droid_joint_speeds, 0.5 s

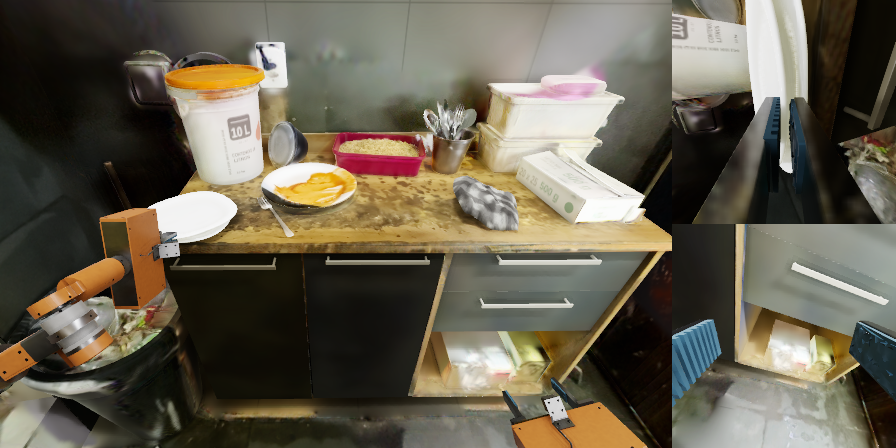R joints 68 -69 -83 -119 14 30 -9, 378 -397 -187, 92 0 -38, 12 -95 29, 88. L joints -117 -56 143 -132 16 84 29, 590 349 36, 92 0 -38, -38 0 -93, 5. Torso joints 33. Base. Camera 56 -1 456, 81 0 -58, 0 -100 0

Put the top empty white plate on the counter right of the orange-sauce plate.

[0.00, 0.00, 0.00, 0.00, 0.00, 0.00, 0.00, 0.00, -0.19, -0.18, 0.17, -0.14, 0.11, 0.20, 0.09, 1.00, 0.000, 0.000, 0.000, 0.005]
